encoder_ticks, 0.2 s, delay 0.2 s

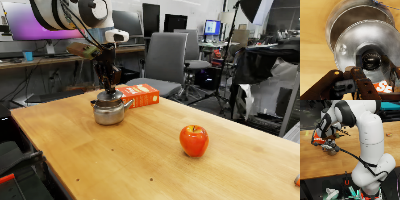R joints 24 16 1 -133 -3 156 26, 502 236 121, 11 3 -99, -3 100 3, 25. Camera 140 -332 338, 66 66 -36, 71 -71 2
2320,2226,2063,533,2009,3827,2347,25

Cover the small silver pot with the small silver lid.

2323,2249,2058,512,2002,3891,2354,0
